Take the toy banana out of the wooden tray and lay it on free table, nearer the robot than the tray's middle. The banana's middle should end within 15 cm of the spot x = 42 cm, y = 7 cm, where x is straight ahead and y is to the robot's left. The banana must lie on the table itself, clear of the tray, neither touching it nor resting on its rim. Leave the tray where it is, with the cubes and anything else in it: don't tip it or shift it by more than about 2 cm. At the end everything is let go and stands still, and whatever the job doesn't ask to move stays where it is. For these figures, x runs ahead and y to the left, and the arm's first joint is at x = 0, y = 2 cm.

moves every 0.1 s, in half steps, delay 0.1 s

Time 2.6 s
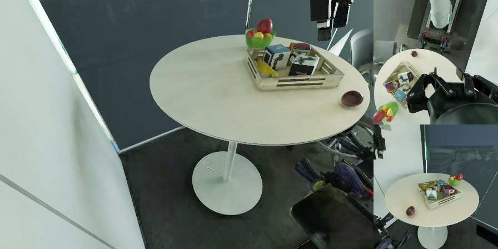C544 R578536349526596486425511435065e645447276

R506516587507512505500
R509520599508514507500
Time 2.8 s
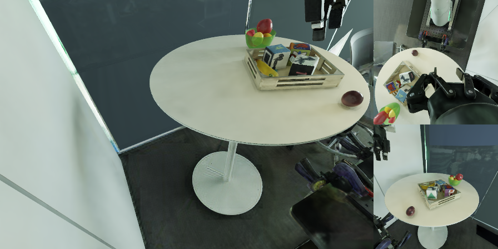C544 R579537354524596486423510437065e644447279

R509514578506512503500
R508518581506514503500
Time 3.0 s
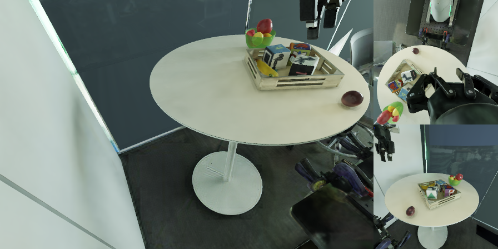C544 R580539360522597487420510440065e643447281

R508522586507516505500
R509526599510520506500
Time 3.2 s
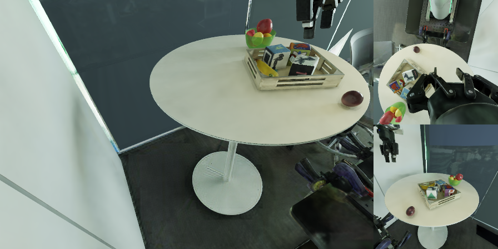C544 R580540363521597487419510442065e642448283

R509518578506518503500
R511522582506518503500
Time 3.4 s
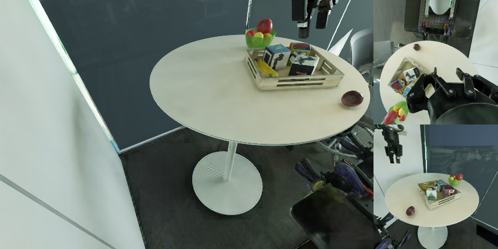C544 R581542370518598488416509446065e641448286

R509524587509520504500
R511528598510524506500
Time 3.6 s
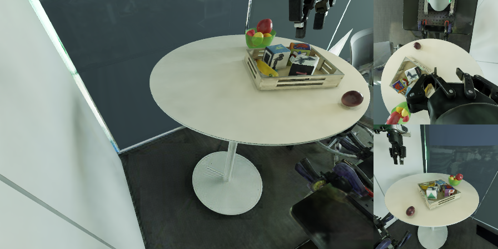C544 R582544375516598488414508450065e640448289

R508522577509518504500
R510526580508520502500
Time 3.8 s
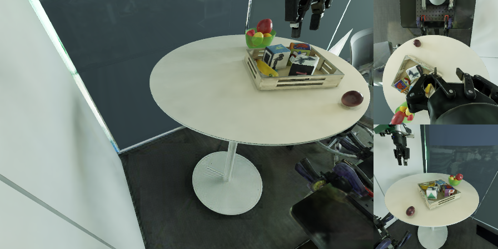C544 R583546380514598489412508453065e639448291

R508528586509522504500
R510534596510524506500
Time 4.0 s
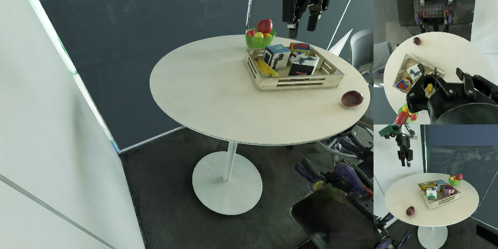C544 R584548384512599490410507457065e639449294

R510526577506518503500
R511530579506518503500
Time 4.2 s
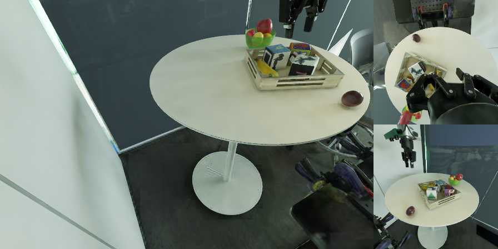C544 R584550391510599492407506463065e638450298

R509534583507520505500
R508538593508524507500
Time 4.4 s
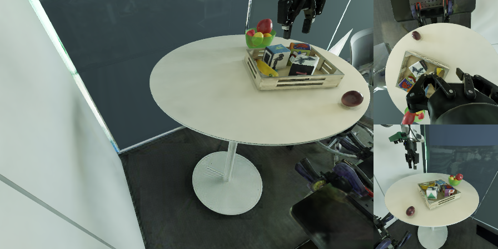C544 R585553396509599493406506467065e637451301

R507530572506518503500
R507534575505518504500
